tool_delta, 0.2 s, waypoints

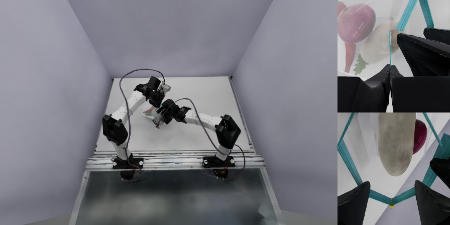R -35 804 489, -49 73 48, -55 -69 48, 63. L -86 769 496, 33 89 31, 76 -5 -65, 1. Camera 951, -2 87 50, 100 2 0

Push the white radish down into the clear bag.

R501503495499500499501 L500500500500500500499
